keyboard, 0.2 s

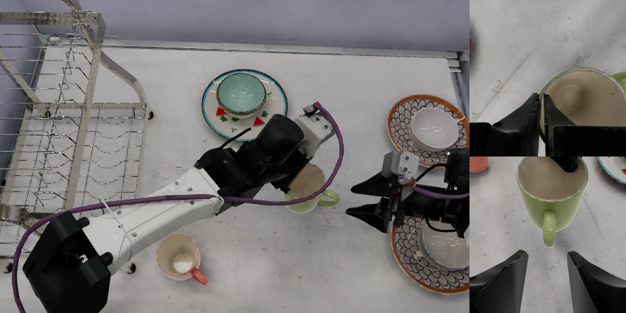R 234 733 265, -88 36 31, 34 1 94, 42. L 126 739 336, 61 63 48, 64 -3 -77, 6. Camera 908, 1 90 43, 100 -1 0

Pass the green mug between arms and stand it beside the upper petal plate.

R> a9 f5 w3 k1 l1 L> x6
